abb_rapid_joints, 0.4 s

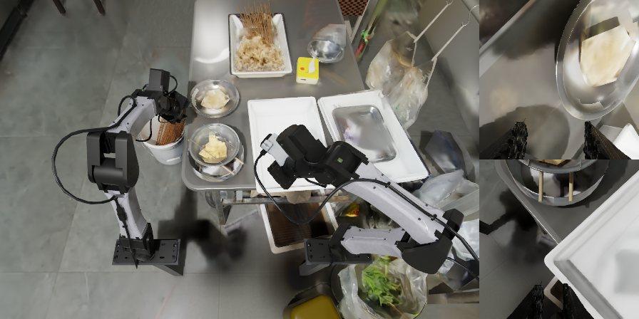R joints 51 67 73 -62 1 0, 182 -85 238, 35 42 -84, 77 -64 0, 15. L joints -7 112 88 -34 16 -66, 481 203 116, 47 -34 -82, 65 -49 58, 39. Camera -164 10 952, 47 0 -88, 0 -100 0
T_ROB_R: MoveAbsJ [51.1,67.2,72.9,-62.3,0.8,0.2], vmax, fine, tool0;
T_ROB_R: g_MoveTo 15.2;
T_ROB_L: MoveAbsJ [-7.1,111.6,87.8,-34.0,15.9,-65.5], vmax, fine, tool0;
T_ROB_L: g_MoveTo 39.1;

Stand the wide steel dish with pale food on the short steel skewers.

T_ROB_R: MoveAbsJ [51.1,67.2,72.8,-62.3,1.0,0.3], vmax, fine, tool0;
T_ROB_R: g_MoveTo 16.4;
T_ROB_L: MoveAbsJ [-7.9,114.4,85.4,-27.5,16.7,-69.1], vmax, fine, tool0;
T_ROB_L: g_MoveTo 38.4;
